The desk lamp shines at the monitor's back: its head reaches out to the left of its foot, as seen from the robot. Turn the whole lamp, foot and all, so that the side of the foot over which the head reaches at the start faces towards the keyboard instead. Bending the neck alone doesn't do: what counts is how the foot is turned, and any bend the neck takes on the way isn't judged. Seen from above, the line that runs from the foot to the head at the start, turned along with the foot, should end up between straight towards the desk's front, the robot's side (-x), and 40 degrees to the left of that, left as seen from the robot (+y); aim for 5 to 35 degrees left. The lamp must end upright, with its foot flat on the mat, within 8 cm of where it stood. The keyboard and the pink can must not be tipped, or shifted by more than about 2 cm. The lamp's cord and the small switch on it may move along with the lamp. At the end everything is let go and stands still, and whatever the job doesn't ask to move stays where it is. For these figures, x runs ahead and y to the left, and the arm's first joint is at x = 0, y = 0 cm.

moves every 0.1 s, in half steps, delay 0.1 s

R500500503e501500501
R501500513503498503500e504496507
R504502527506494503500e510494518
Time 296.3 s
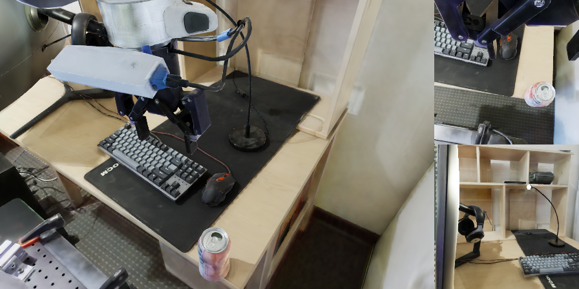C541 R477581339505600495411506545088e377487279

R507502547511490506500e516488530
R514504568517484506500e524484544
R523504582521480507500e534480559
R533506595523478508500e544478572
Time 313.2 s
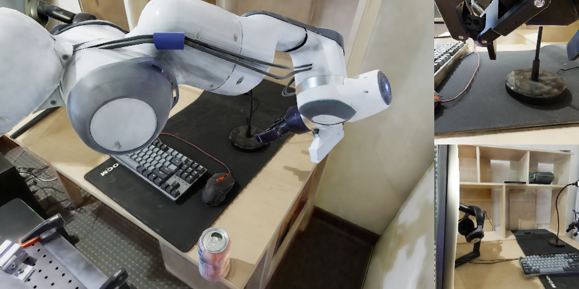C541 R529634417447569549431499427088e463547335

R503506506
R506504506
R506502506
R506502506
R506502506
R506502506
R506502506
R506502506
R506502506
R506502506
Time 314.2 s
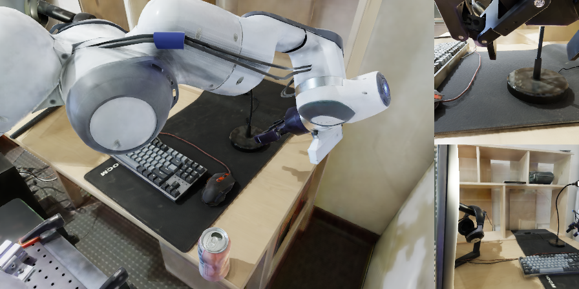C541 R529634417447569549431499427088e463547335

R503504506
R501504504
R501504504
R500504503
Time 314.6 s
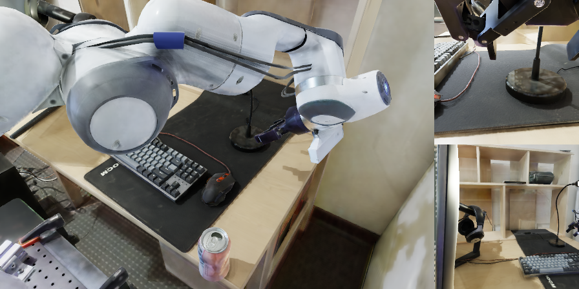C541 R530634418448570549431500427088e463547335

hold
hold
hold
hold
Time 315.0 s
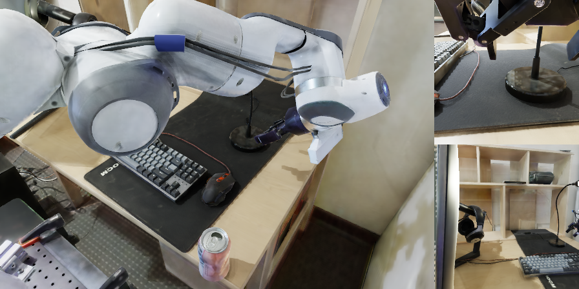C541 R530635418448570549431500427088e463548336

done
